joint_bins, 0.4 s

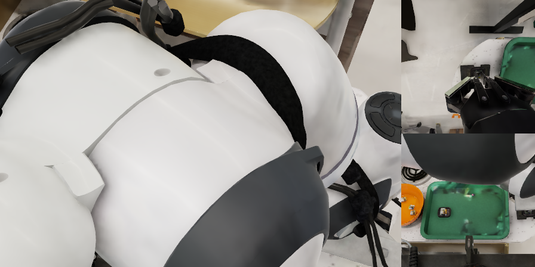R joints -22 58 -5 -102 10 160 -38, 540 -272 30, 0 0 -100, -7 100 0, 15. Camera 153 -209 954, 44 18 -88, 38 -93 0

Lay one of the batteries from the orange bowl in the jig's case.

128 128 128 128 128 128 128 157
